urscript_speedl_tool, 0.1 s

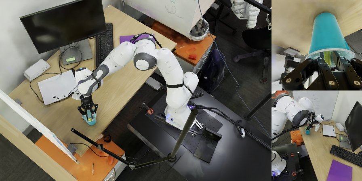R -308 1631 646, 9 79 -61, 99 0 14, 28. Camera 1733, 0 89 46, 100 0 0

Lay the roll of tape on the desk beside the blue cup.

speedl(in_tool([-0.006, -0.002, -0.011, 0.00, 0.00, 0.00]), a=5)
rq_move(176)
